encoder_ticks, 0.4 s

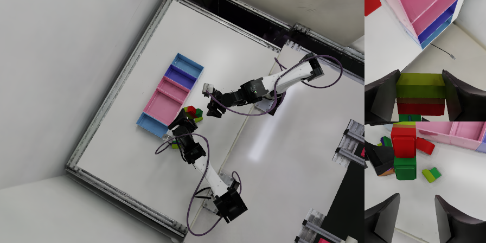R joints 50 78 66 -31 13 36, 256 -27 221, 63 40 -67, 26 -92 -30, 53. L joints -28 87 52 -6 13 -105, 342 45 170, 54 -54 -64, 72 -9 68, 63. Camera 276 203 1336, 6 -10 -99, -88 -48 0
2619,2935,2798,1695,2199,2453,53,1732,3034,2641,1974,2194,848,63

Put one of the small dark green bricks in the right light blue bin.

2641,2963,2861,1656,2233,2482,52,1726,3017,2627,1993,2206,831,51
